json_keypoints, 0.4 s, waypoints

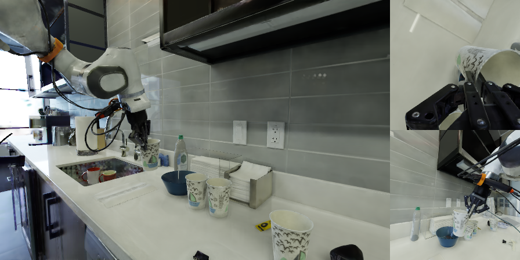R 506 187 226, 35 21 -91, 79 45 41, 7. Camera 104 -437 348, 74 67 -8, 67 -74 0
{"arm": {"points": [464.8, 161.0, 335.5, 495.5, 180.4, 220.4, 517.1, 192.8, 231.4]}}

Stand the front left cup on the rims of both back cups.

{"arm": {"points": [531.8, 19.7, 349.5, 560.6, 25.3, 232.4, 585.9, 28.9, 242.0]}}
